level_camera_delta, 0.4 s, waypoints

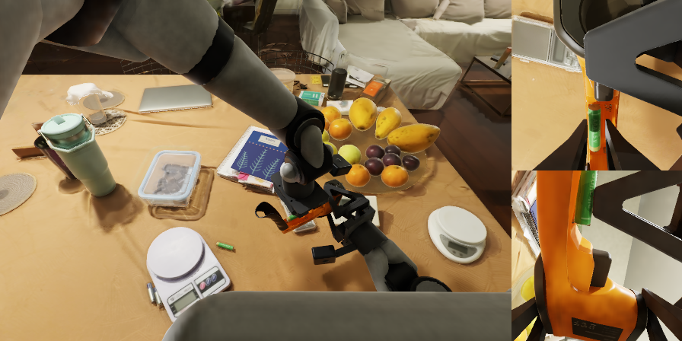R 159 436 342, -49 -1 87, -21 -97 -13, 72. L 92 443 316, 15 98 9, 47 1 -88, 15. Base. Camera 591, 0 71 70, 100 0 0

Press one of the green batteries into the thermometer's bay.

R500500500500500500459 L502499502501500499499 B500500500
